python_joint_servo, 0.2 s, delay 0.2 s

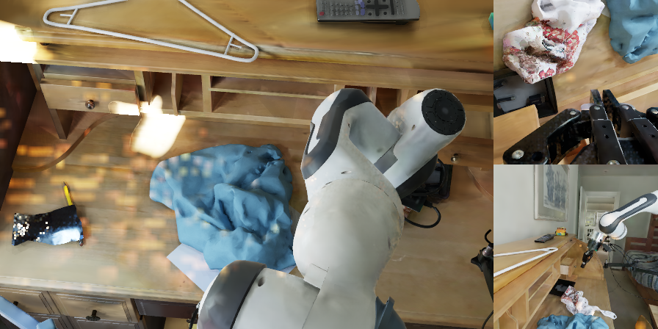R joints 3 -5 -12 -131 27 142 -23, 578 -55 276, 33 22 -92, 5 97 25, 5. Camera -188 -26 1352, 54 14 -83, 26 -97 0
arm.servo_j([0.046, -0.081, -0.216, -2.281, 0.464, 2.479, -0.397])
arm.gripper.move(0.005)

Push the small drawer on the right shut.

arm.servo_j([0.024, 0.046, -0.243, -2.228, 0.646, 2.622, -0.572])
arm.gripper.move(0.000)
